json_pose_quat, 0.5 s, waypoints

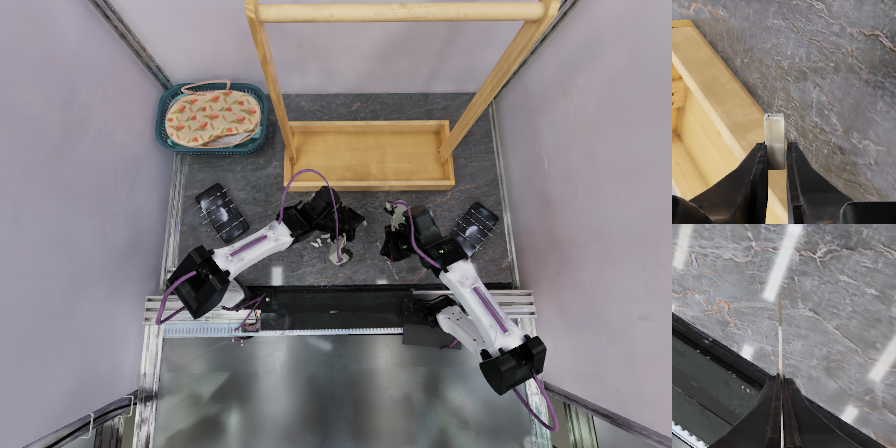R 174 -122 124, 18 52 -83, 45 -80 -40, 0. L 252 -47 131, -3 -83 -56, -37 53 -76, 8. Camera 47 10 1004, 21 2 -98, 9 -100 0
{"right": {"position": [0.174, -0.122, 0.124], "rotation": [0.247, -0.935, -0.202, -0.152], "gripper": 0.000}, "left": {"position": [0.252, -0.047, 0.131], "rotation": [0.103, 0.160, -0.869, 0.456], "gripper": 0.008}}

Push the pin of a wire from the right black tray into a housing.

{"right": {"position": [0.192, -0.110, 0.139], "rotation": [0.252, -0.931, -0.187, -0.185]}, "left": {"position": [0.249, -0.053, 0.133], "rotation": [0.106, 0.137, -0.866, 0.470], "gripper": 0.000}}
